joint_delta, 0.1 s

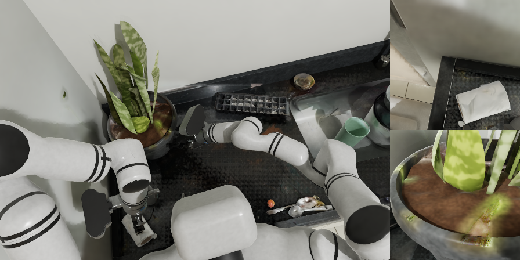R joints 46 112 -118 -67 -120 -35 159, 459 91 121, 42 67 -61, 85 -53 -1, 62. L joints -125 -57 15 -126 58 -49 -182, 177 222 211, -5 28 -96, 98 18 0, 45. Camera 1 1 960, 49 1 -87, -18 -98 -11

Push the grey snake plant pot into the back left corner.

R527513510527516522480500 L500500500500500500500499
